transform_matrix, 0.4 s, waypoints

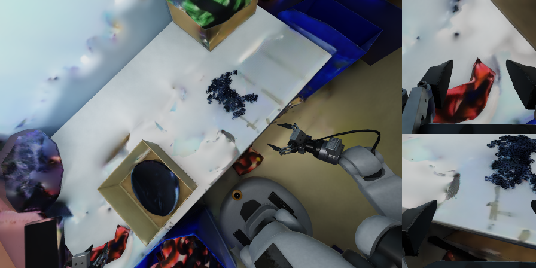R 299 -334 183, 79 22 -57, 26 -97 -2, 98. L 491 517 230, 44 -7 -89, -58 -78 -23, 60. Camera 385 -83 932, 19 -4 -98, -70 -70 -11
right matrix: 0.554 0.258 0.791 0.299 0.131 -0.966 0.223 -0.334 0.822 -0.020 -0.569 0.183; gripper: 0.098
left matrix: 0.680 -0.585 0.443 0.491 -0.622 -0.779 -0.074 0.517 0.389 -0.225 -0.893 0.230; gripper: 0.060

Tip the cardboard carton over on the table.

left matrix: 0.679 -0.269 0.684 0.489 -0.303 -0.950 -0.073 0.454 0.669 -0.157 -0.726 0.231
